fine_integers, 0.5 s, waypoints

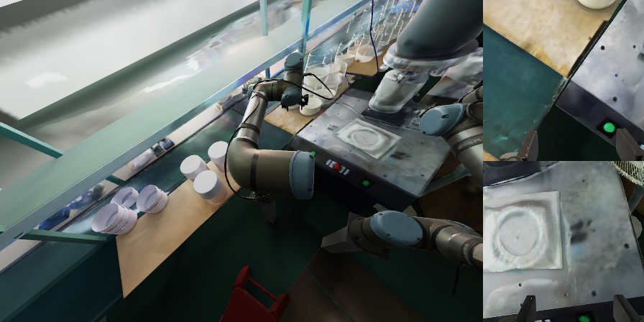R 406 -326 335, 38 -5 -92, -49 -85 -16, 72. L 441 235 337, 35 1 -94, 25 -96 8, 72. Camera -291 50 877, 41 45 -79, 48 -85 -24
40606,-32572,33451,-29077,8264,-6018,7201,44106,23452,33659,30335,4104,5450,7234

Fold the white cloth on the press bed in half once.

44106,-30227,23180,-25430,15741,-3158,5307,50955,12865,23708,29497,8592,2287,5322
